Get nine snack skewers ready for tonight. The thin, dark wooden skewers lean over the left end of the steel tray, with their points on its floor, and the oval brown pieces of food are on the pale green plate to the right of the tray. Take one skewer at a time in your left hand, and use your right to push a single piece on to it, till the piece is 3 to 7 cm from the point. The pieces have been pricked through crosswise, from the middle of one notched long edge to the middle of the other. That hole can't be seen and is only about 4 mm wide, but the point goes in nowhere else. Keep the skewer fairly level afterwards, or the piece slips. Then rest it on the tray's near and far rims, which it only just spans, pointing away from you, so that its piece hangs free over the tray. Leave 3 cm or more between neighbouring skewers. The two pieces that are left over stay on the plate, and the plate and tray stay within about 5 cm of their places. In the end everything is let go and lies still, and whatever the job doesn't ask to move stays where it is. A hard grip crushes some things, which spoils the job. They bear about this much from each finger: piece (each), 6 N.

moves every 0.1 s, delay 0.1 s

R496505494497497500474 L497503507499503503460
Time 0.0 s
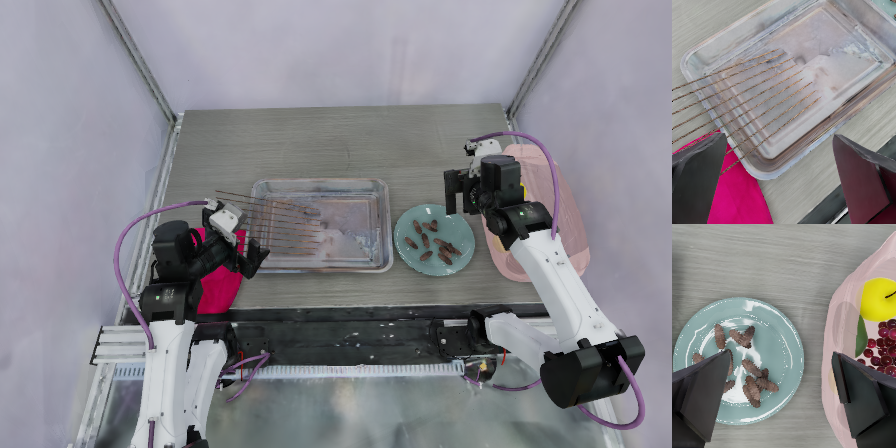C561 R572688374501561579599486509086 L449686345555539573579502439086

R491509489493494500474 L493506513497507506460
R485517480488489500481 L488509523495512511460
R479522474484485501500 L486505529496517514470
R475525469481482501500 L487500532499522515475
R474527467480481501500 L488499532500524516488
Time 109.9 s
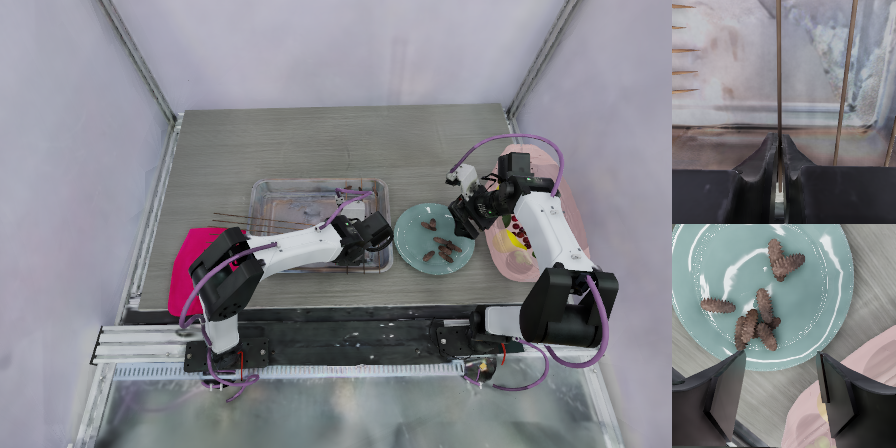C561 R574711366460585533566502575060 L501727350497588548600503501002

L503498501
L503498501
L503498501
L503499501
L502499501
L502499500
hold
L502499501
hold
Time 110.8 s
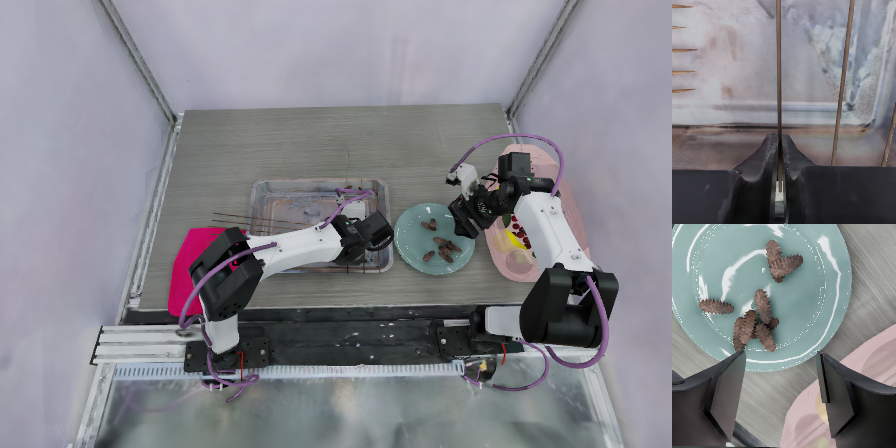C561 R574711366460585534566501575060 L502727350498588548600502501002

R498503498498501499500 L501500501501500499517
R495505497496501497500 L501500501501500499517
R492508495494502496500 L501500501501500500514
R489510493492502495500
R488513492490504493500 L499495500
R488517490488505492500 L499489500
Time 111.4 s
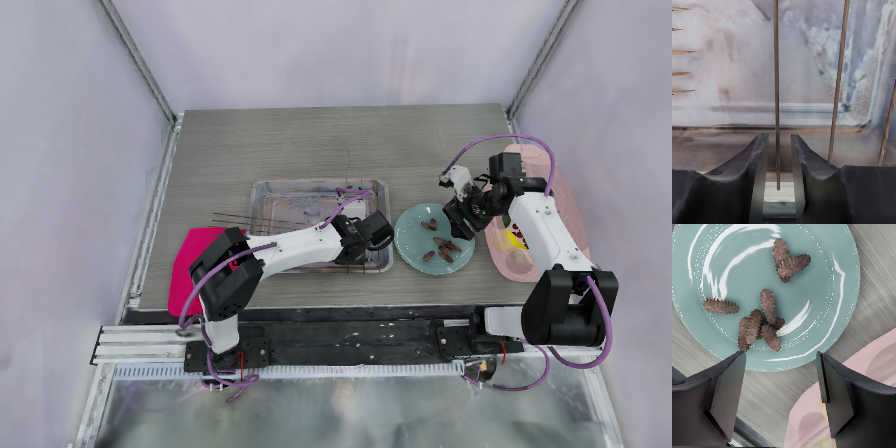C561 R571712365464588531565500576060 L502727350499588548600501501017

R487520489486506491500 L499479500
R488521488486507491500 L498471499
R488520488486507490500 L493471499499502501500
R489518487486507490500 L488474498499503502500
R488518487486507489500 L476479500498509503500
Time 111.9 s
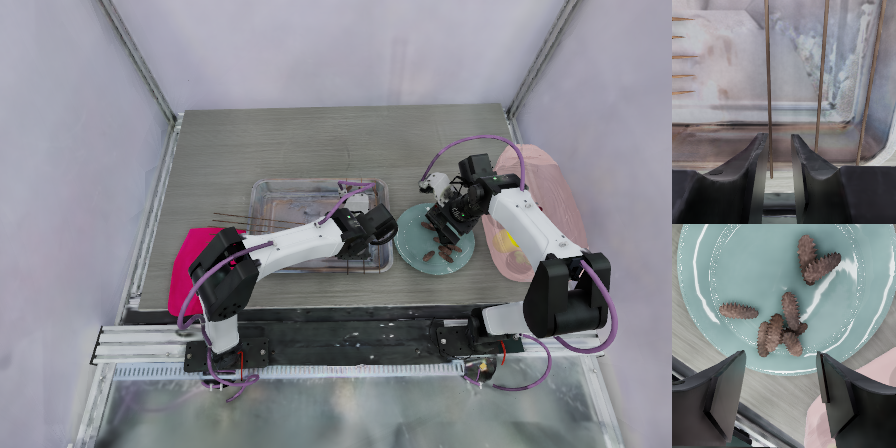C561 R565717362473594521567502574060 L504721352500587549600500500017

R489516487486508489500 L468481506498514503500
R488514489486508489500 L458486511497521504500
R488512490487508489500 L452494511496525505500
R489509493489507490500 L453500511496530505500
R490507494490506490500 L457502511496532504500
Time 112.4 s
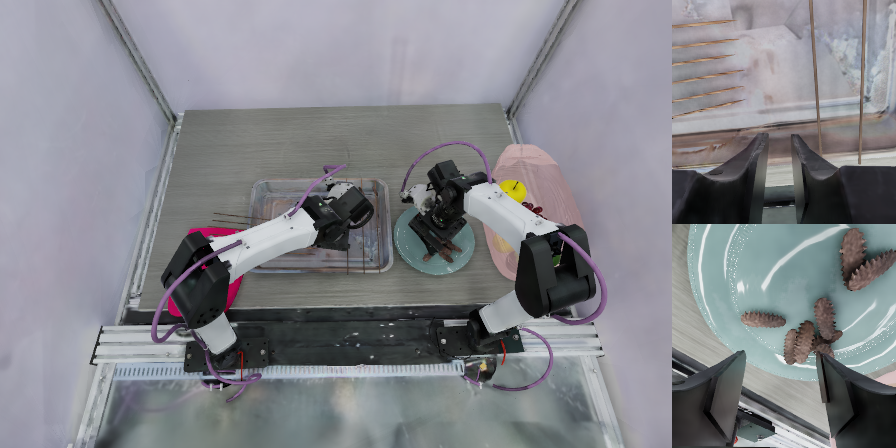C561 R559725357486599507570505571060 L491715356504589546599503485017

R492504495491506492500 L460502511497534503500
R493503496492505492500 L461501511497534502500
R496501497494505494500 L462500511497535502500
R498499498496504496500 L462501511497535502500
R500497499497503497500 L462501510497536502500
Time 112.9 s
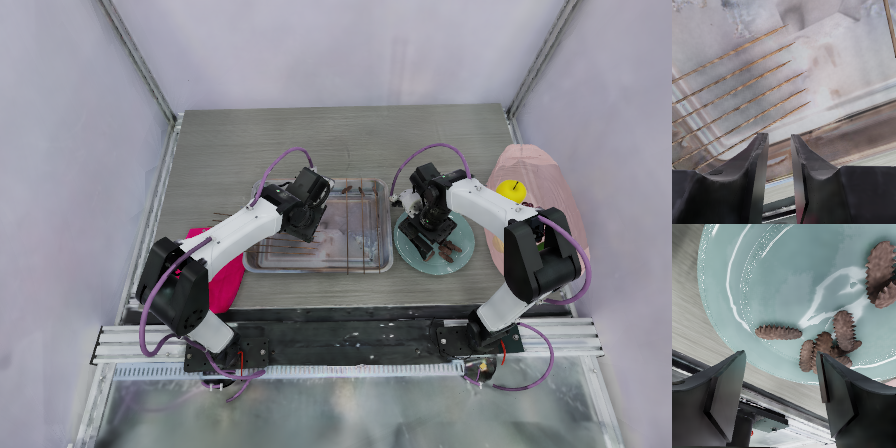C561 R556728355493600500573505568060 L473716362514592538589505455017

R500496499497502498500 L461502507497536502500
R500496500498502498500 L460503505496536502500
R500496500498501498500 L460503504495536502500
R500497500498501498500 L462502504494536502500
L464501507494536501500
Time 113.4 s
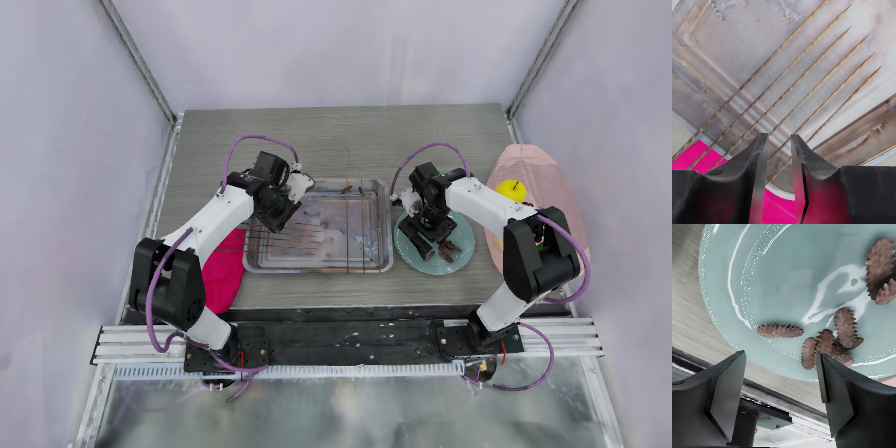C561 R556727356493600499574505567060 L455716369522593529569506428017

L465503508494536501500
L464505505493536501500
L464505504493536501500
L467504503492535500500
L478504498493528499500
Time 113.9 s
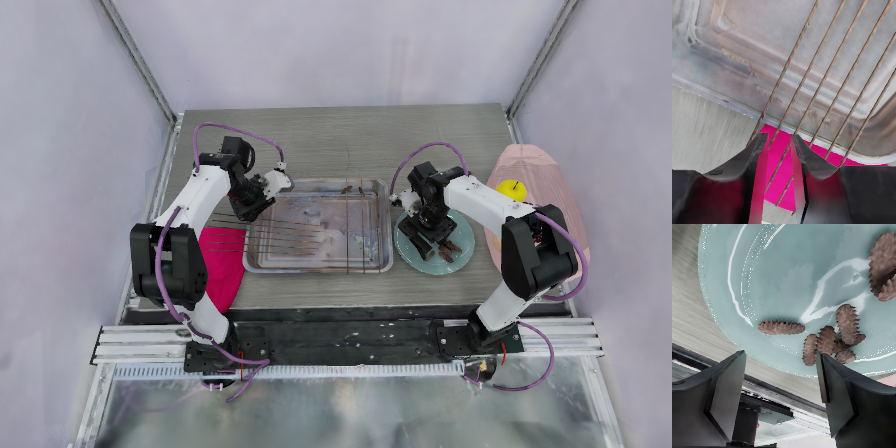C561 R556727355495600497574506566060 L438716376525595517540506409017

L483504495493525498500
L487504493493522497500
L487503495493519497500
L487503496494516497500
L493503493494512497500
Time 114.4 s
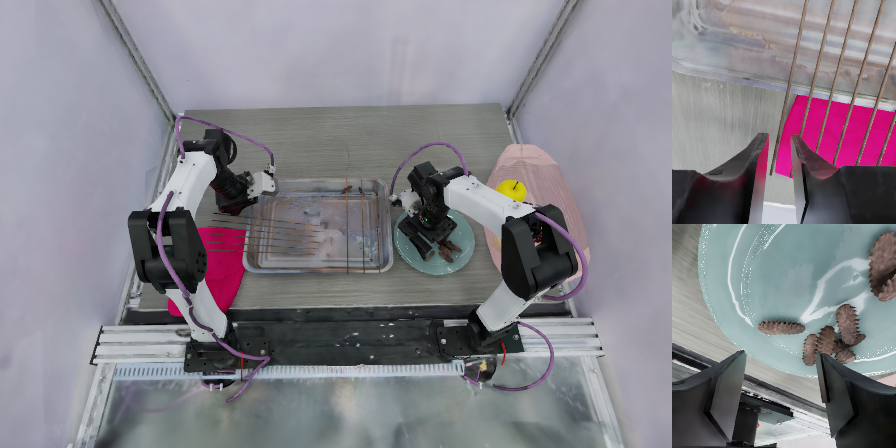C561 R556727355495600497574506567060 L429716380525596509516505401017

L496503491494511496500
L498503491494509496500
L496504492494508496500
L496504493493508496500
L496503493494508497500
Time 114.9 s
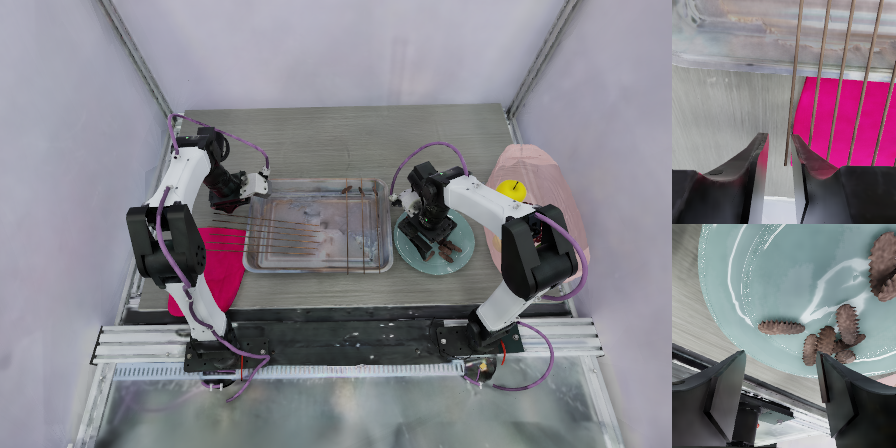C561 R556727355495600497574506567060 L425716381525597505506504400017

L497503492494507497500
L499503490494505497500
L501503489494503496500
L502504490494502496500
L502504489494501496500
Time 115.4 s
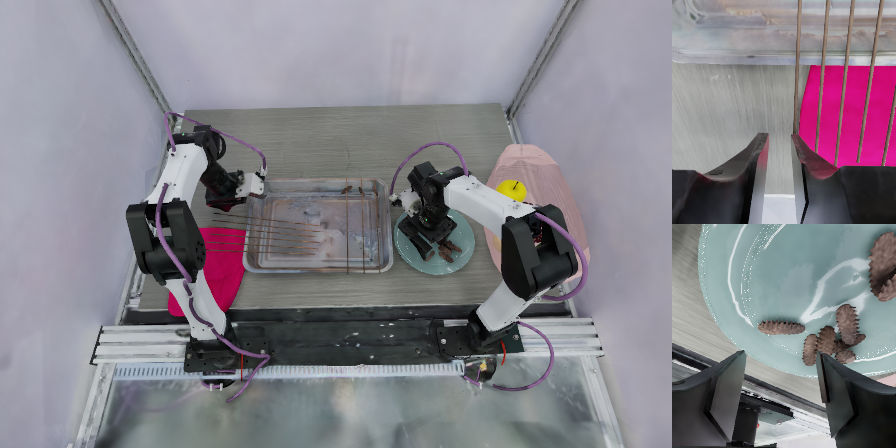C561 R556727355495600497574506567060 L423716382525597503500503400017

L503504489494501496500
L503503490494501497500
L504503491495501497500
L504501494497500497500
L503500496498500498500
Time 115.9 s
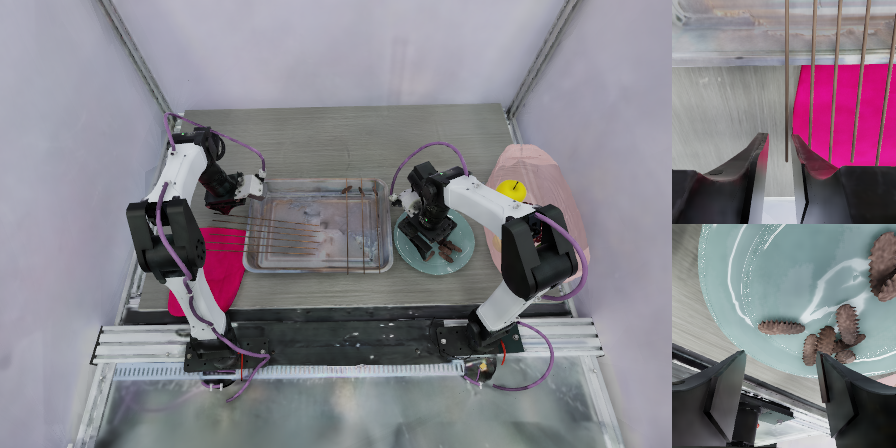C561 R556727355495600497574506567060 L423717380526597499499499400017

L502500498
hold
hold
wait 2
R498506500500500500492 L499508501
R497511500499500499492 L499514501501499500500
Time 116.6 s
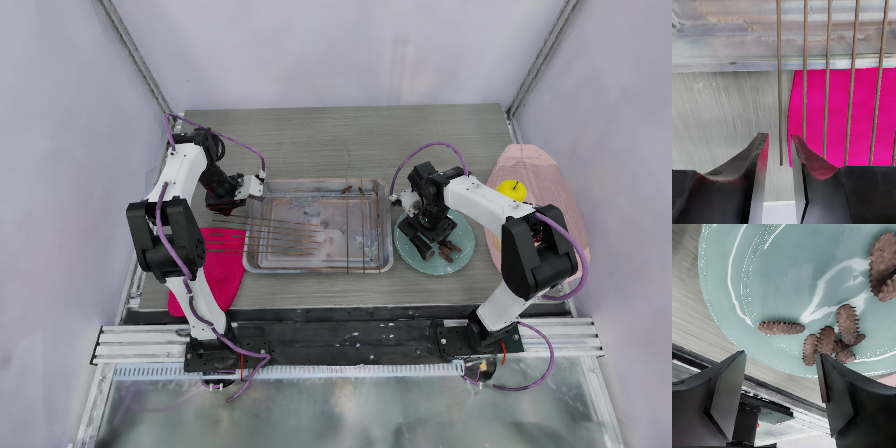C561 R556727355495600497574506567060 L424717379528596497499497400017

R497513499499500499493 L499516501
R498515500 L499520500
R500515500 L499519500
R501515499 L499518500
R502515497 L499516500
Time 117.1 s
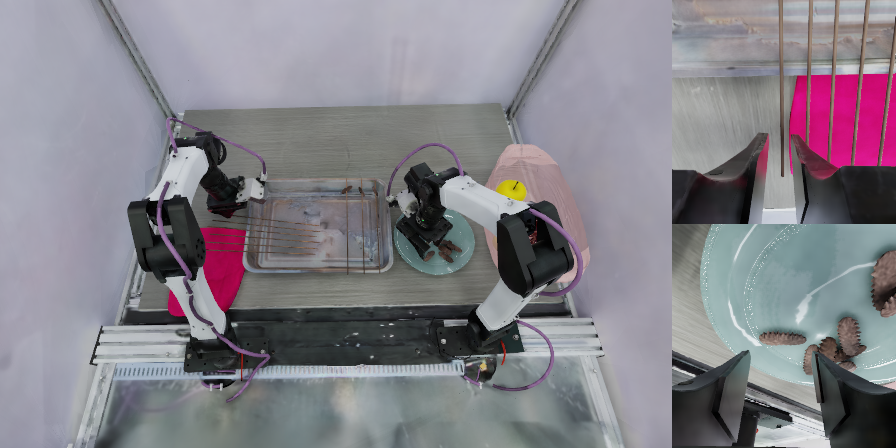C561 R554729356495600497574505567053 L424721379528596498499498400017

R503517495 L499512500
R503518494 L499510499
R503519494 L500508498
R503516494 L500507497
R504513493 L500507497
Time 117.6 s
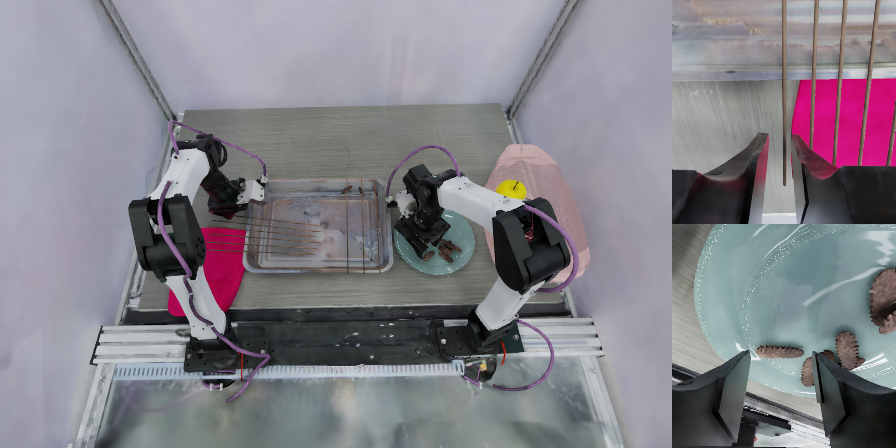C561 R554732357495600498574505567053 L424723380528596499499499400017

R504511492 L500506497
R504510492 L500505498
R504509492 L500502500
R504509492
R504508492
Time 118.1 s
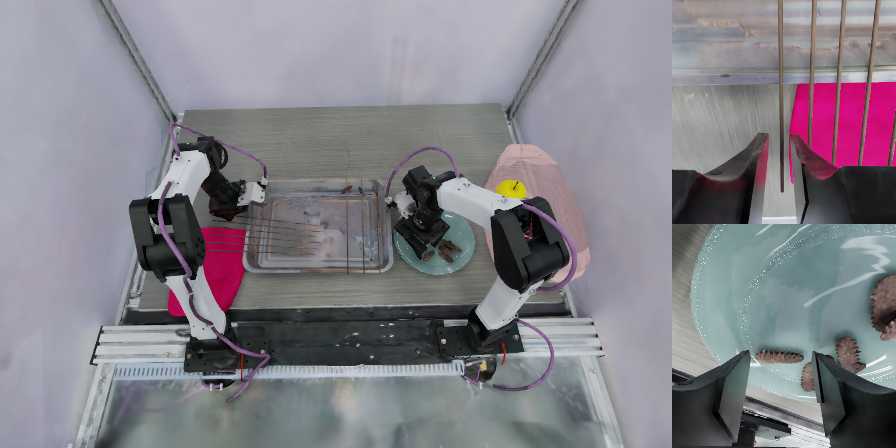C561 R554733357495600498574505567053 L424724379528596498499499400017

R502505495
R501502499
hold
hold
R500501500500500500488 L500500499499499500482
